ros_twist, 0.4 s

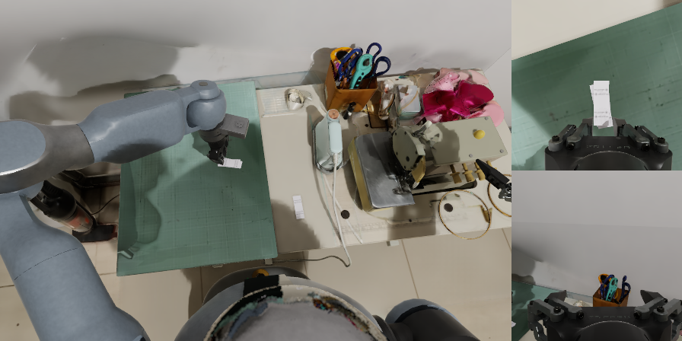R 292 -453 383, 89 37 -26, 37 -93 -2, 103. L 476 72 32, -2 -3 -100, -94 34 1, 28. Camera 113 15 893, 34 -4 -94, -12 -99 0

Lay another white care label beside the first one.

right_twist: {linear: {x: 0.000, y: 0.000, z: 0.000}, angular: {x: 0.00, y: 0.00, z: 0.00}}
right_gripper: {position: 0.103}
left_twist: {linear: {x: 0.007, y: -0.004, z: -0.017}, angular: {x: 0.00, y: 0.02, z: 0.05}}
left_gripper: {position: 0.029}
